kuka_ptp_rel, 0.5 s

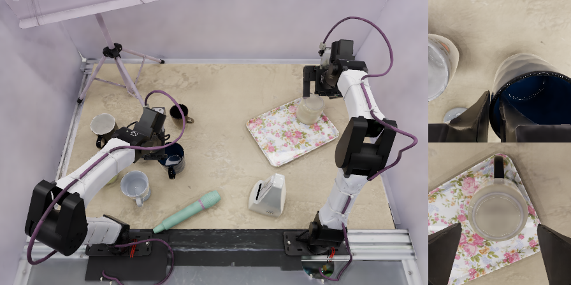R joints -6 116 103 -47 -2 -5, 480 -352 134, 50 -2 -86, -2 -100 1, 86. L joints -25 77 51 -38 -9 -23, 268 194 92, 46 -5 -88, -2 -100 5, 8. Camera -152 18 966, 47 -1 -88, 0 -100 0

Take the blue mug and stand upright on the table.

R: PTP_REL {A1 0.20, A2 4.38, A3 0.11, A4 -0.21, A5 0.30, A6 0.02}
R: GRIP(86.4)
L: PTP_REL {A1 -1.06, A2 3.66, A3 0.01, A4 0.33, A5 -1.35, A6 -0.50}
L: GRIP(0.0)
